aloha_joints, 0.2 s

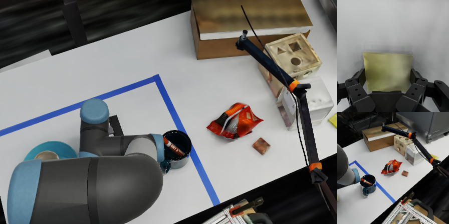R joints -200 -79 137 -145 -82 73, 415 29 19, 1 14 -99, -100 4 0, 75. Camera -128 6 1235, 44 -19 -88, -39 -92 0
[-3.486, -1.383, 2.383, -2.526, -1.438, 1.268, 0.88]

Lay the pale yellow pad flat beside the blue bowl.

[-3.486, -1.377, 2.387, -2.536, -1.437, 1.269, 0.47]
